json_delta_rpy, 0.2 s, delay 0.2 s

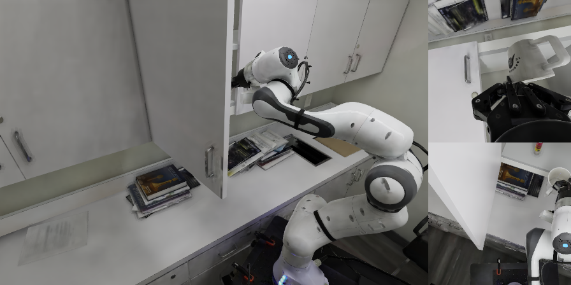R 461 -192 680, 78 -32 -54, 47 87 16, 10. Camera -58 636 1056, 48 -67 -56, -81 -59 0

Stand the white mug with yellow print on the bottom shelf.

{"arm": {"position": {"x": 27.0, "y": -10.6, "z": -3.1}, "rotation": {"roll": -0.3, "pitch": -0.2, "yaw": -1.0}, "grip": 0.00}}
